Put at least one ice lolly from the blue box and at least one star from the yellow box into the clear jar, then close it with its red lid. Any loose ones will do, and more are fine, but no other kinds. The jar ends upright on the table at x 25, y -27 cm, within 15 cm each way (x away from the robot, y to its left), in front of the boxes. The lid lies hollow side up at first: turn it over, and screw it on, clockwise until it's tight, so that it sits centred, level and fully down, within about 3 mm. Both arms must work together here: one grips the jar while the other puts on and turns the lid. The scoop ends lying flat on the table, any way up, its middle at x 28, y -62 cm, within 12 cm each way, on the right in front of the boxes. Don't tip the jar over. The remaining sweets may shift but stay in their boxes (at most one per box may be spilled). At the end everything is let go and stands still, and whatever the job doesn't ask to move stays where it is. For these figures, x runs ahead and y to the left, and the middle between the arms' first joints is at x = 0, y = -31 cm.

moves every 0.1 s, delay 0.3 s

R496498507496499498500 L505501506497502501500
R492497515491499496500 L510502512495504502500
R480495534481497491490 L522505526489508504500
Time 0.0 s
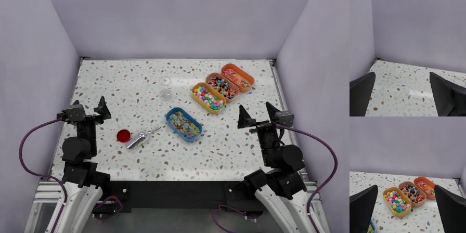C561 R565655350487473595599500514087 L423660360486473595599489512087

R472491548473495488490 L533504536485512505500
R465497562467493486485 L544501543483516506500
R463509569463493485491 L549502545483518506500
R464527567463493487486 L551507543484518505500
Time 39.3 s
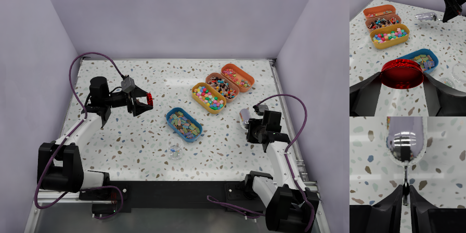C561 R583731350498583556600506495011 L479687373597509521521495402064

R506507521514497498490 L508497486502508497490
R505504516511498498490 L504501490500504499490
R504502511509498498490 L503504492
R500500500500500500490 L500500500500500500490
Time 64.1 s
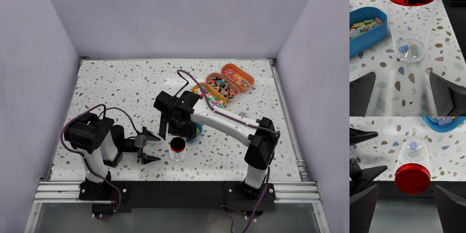C561 R499704340492598519599509494085 L483733339599513504504501400087

R503493497501495500500 L501501493499503499500
R501498498500496499500 L501500494499503499500
R500503500 L501501495
R499503500 L500499498
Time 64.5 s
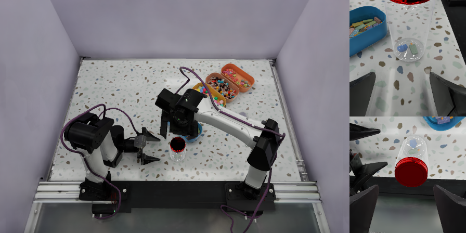C561 R500698339489597520599511498085 L482733338599513503502501400087

R498503501
R498503501
R498503501
R498503501
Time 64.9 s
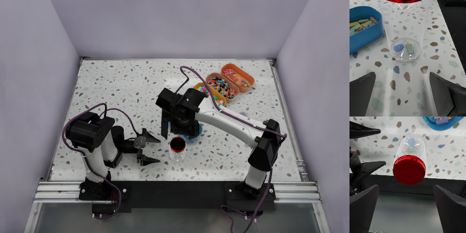C561 R501698339490597520599510501085 L482733337599513500500500400087

R498503501
R499503501
R499503500
R500503500
R500502500
hold
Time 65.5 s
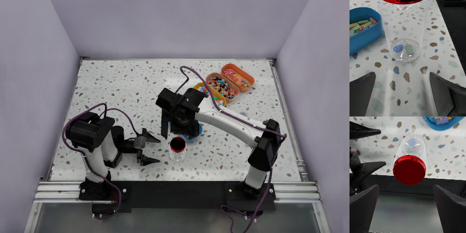C561 R501699339490597520599510501085 L482733337599512500500500400087

hold
hold
hold
hold
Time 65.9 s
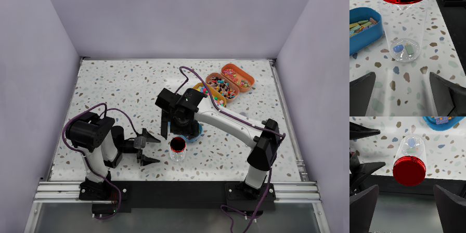C561 R501699339490598520600510500085 L482733337599512500500500400087

hold
hold
hold
hold
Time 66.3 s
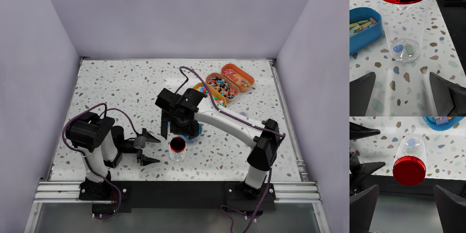C561 R501699339490598520600510500085 L482733337599512500500500400087

hold
hold
hold
hold
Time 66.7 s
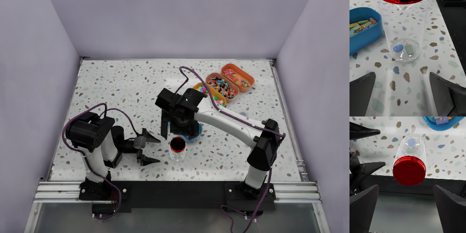C561 R501699339490598520600510500085 L482733337599512500500500400087

done
